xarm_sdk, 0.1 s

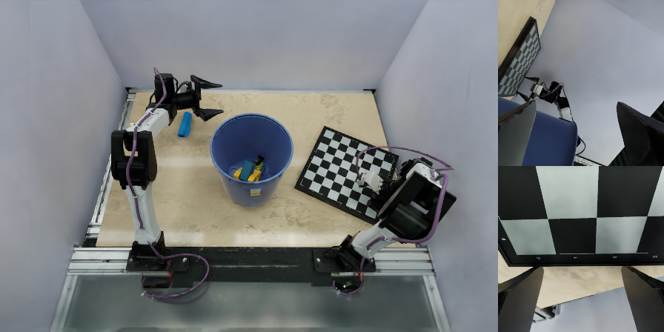R 181 -483 27, 4 12 -99, 87 -49 -3, 86. L 517 117 213, 41 -88 -23, 48 0 88, 86. Camera -157 16 958, 48 -1 -88, 0 -100 1
right.set_servo_cartesian([180.6, -482.5, 27.0, -178.5, -7.2, 60.6])
right.set_gripper_position(843)
left.set_servo_cartesian([516.9, 116.9, 213.3, 104.4, 24.8, 30.9])
left.set_gripper_position(850)

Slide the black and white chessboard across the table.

right.set_servo_cartesian([184.3, -439.5, 23.0, -178.9, -10.1, 52.0])
right.set_gripper_position(849)
left.set_servo_cartesian([516.9, 116.9, 213.2, 104.4, 24.9, 31.0])
